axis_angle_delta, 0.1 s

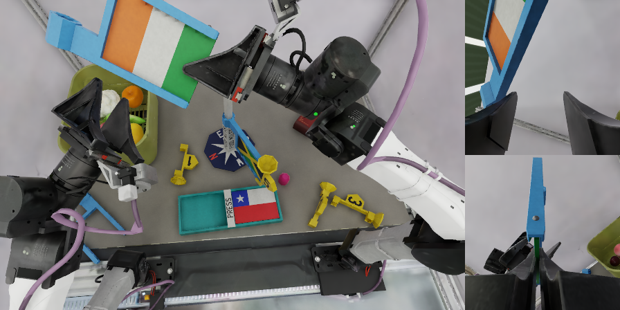R 248 70 554, 38 87 31, 76 -10 -64, 4. L 245 212 502, 73 -61 29, 17 -25 -95, 60. Camera -33 32 816, 45 -3 -89, -7 -100 -1

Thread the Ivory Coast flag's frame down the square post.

right position: -1.4 -3.6 4.3; rotation: 0.69 0.70 -0.21 14.4; gripper: 0.0
left position: -0.3 -2.1 5.7; rotation: -0.07 -0.91 -0.41 13.8; gripper: 6.0
